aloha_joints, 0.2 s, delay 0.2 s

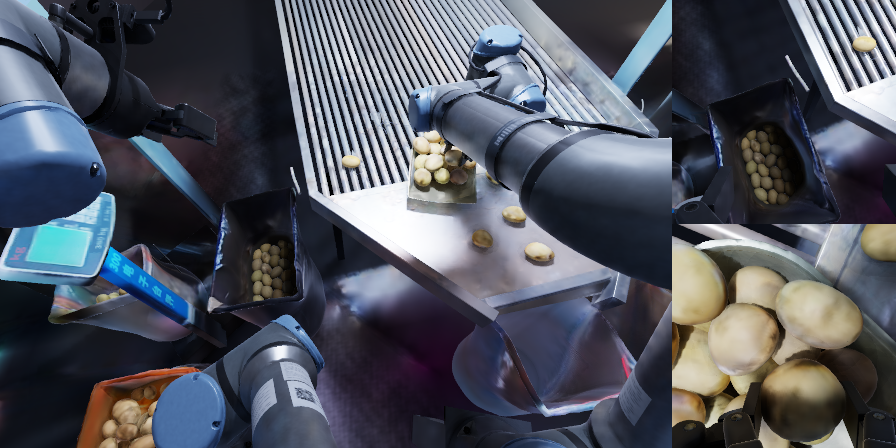R joints -72 -121 -87 -62 90 64, 671 -177 95, 0 0 -100, -74 -68 0, 49. L joints -45 -53 -111 -85 70 41, 370 306 418, 46 -2 -89, -1 -100 2, 87. Camera 67 -1 755, 47 14 -87, 16 -98 -7
[-0.786, -0.933, -1.945, -1.490, 1.227, 0.709, 1.00, -1.264, -2.103, -1.524, -1.085, 1.568, 1.116, 0.56]

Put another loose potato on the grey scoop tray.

[-0.786, -0.933, -1.945, -1.490, 1.227, 0.709, 1.00, -1.264, -2.110, -1.532, -1.072, 1.568, 1.116, 0.10]
